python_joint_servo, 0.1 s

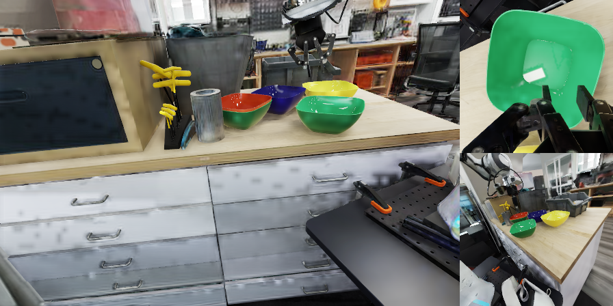R joints -3 -4 12 -123 -6 105 53, 454 49 187, -24 -13 -96, 66 71 -26, 34. Camera -102 584 311, 82 -33 -47, -41 -91 -8
arm.servo_j([-0.048, -0.067, 0.204, -2.149, -0.098, 1.840, 0.926])
arm.gripper.move(0.034)

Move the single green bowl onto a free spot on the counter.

arm.servo_j([-0.017, 0.118, 0.230, -1.972, -0.170, 1.784, 1.116])
